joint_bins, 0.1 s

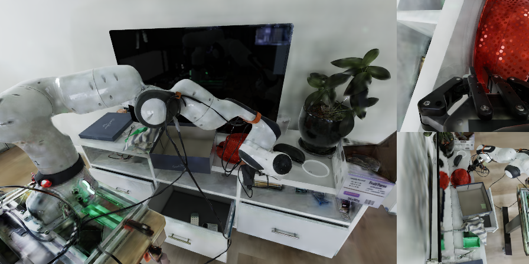R joints -46 84 -14 -52 78 116 -44, 573 -487 518, 66 41 -63, 49 41 77, 18. Camera -185 -631 1190, 72 43 -55, 48 -88 -7

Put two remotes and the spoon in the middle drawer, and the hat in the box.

128 128 128 128 128 128 128 54
